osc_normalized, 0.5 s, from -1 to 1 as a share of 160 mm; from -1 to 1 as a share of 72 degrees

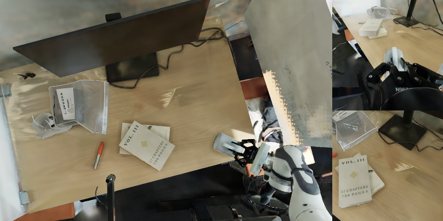R 530 -124 93, 43 69 -58, 85 -52 0, 31. Camera 617 168 1408, 9 0 -100, -11 -99 -1

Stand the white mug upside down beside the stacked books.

[-0.002, 0.001, -0.003, 0.000, 0.000, 0.000, 0.28]
